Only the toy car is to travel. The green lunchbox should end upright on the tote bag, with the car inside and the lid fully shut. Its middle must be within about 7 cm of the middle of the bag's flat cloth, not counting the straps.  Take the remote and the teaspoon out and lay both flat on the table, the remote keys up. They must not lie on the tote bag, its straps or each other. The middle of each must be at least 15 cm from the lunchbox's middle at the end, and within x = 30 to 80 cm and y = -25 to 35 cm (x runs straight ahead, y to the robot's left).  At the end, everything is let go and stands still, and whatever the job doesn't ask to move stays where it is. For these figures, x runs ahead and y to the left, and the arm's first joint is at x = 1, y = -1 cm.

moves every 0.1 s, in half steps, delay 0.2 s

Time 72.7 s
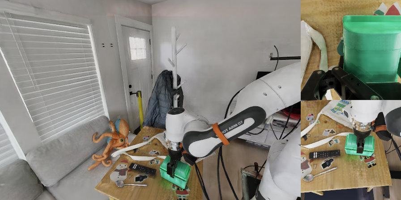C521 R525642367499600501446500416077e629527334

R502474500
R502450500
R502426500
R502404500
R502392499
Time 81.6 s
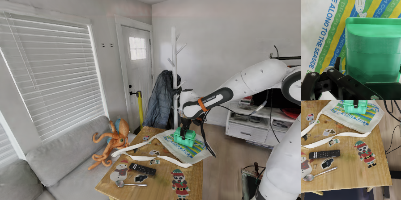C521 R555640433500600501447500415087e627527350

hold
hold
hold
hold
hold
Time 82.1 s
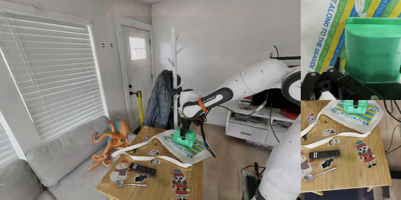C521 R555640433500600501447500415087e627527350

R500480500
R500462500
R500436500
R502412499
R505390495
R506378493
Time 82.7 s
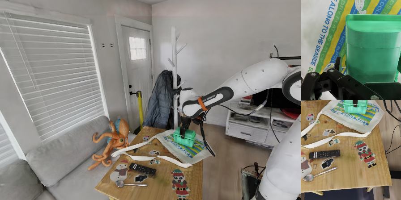C521 R554639433499600501447501416087e627527349

R506378491
R506382491
R506404491
R506424493
R506452493
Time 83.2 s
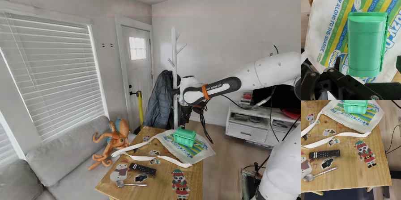C521 R554618434499600502446501416087e632527344

R506472493
R506484491
R506488491
R504490493
R501492496
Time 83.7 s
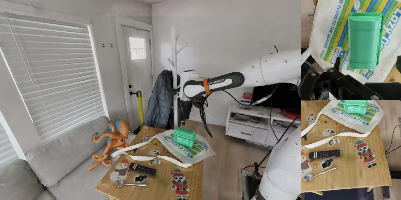C521 R554611433499600502446501416087e633527343

R500496498
hold
hold
hold
hold
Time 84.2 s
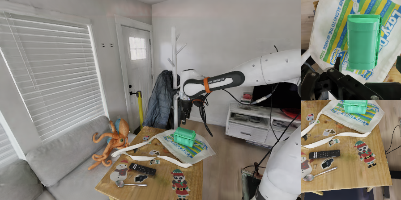C521 R554610433500600501446501416087e633527343

hold
hold
hold
hold
hold
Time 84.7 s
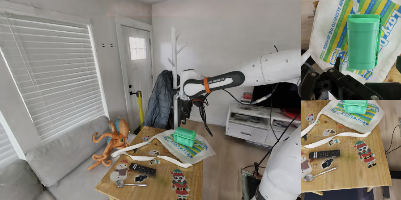C521 R554610433500600501446501416087e633527343

hold
hold
hold
hold
hold
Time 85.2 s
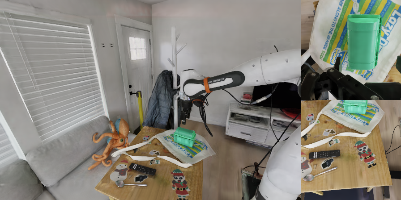C521 R554610433500600501446501416087e633527343

done
